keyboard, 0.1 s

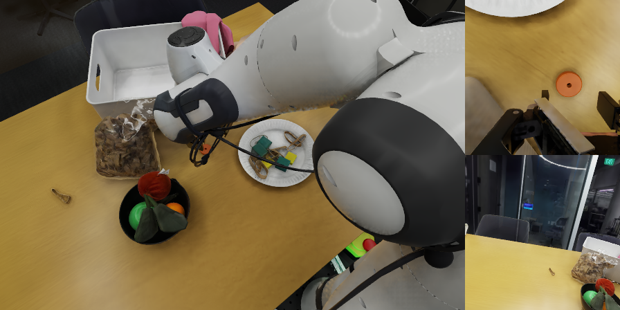R -81 704 449, 0 100 0, -40 0 -92, 52. Camera 763, 0 87 49, 100 0 0

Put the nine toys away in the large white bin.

> f11 x1
